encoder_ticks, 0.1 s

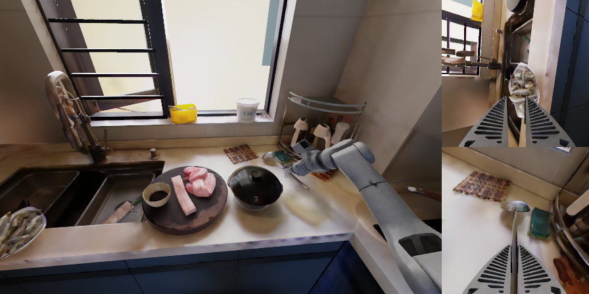R joints -26 -31 -10 -90 -10 -55 45, 715 -302 23, 65 21 -73, 49 -85 20, 11. L joints 126 22 -67 -105 22 -39 -14, 247 646 132, 88 10 -46, -44 -14 -89, 33. Base. Camera 46 23 580, 84 -1 -54, 0 -100 1
1755,1698,1938,1022,1936,1420,2560,11,3484,2304,1289,854,2304,1605,1893,33,0,0,2048

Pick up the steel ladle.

1754,1698,1939,1023,1936,1425,2558,0,3484,2304,1289,854,2304,1605,1893,35,0,0,2048
